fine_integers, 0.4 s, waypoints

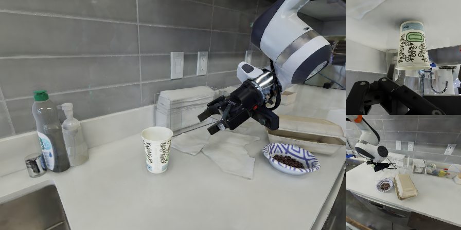R 537 123 134, 41 73 -55, -86 50 2, 89. Camera 230 488 345, 72 -59 -36, -63 -78 2
53695,12259,13413,-10985,19285,6109,8860

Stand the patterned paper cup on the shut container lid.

54595,12752,14024,-11057,18982,6036,8860
